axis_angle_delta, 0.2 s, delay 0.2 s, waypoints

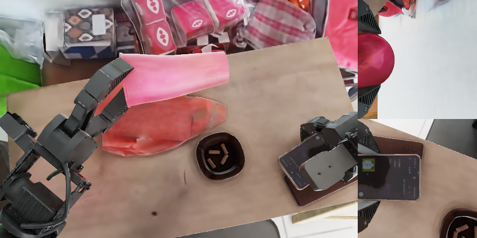R 259 -283 46, 1 0 -100, 92 40 1, 79. L 408 69 256, 67 -74 0, 0 0 100, 87. Camera 168 31 782, 28 -4 -96, -16 -99 0

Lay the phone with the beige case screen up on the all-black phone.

right position: -4.4 -1.6 -2.6; rotation: -0.06 0.06 -1.00 7.0; gripper: 6.6
left position: 0.0 0.0 0.0; rotation: 0.49 -0.80 0.35 0.4; gripper: 7.1
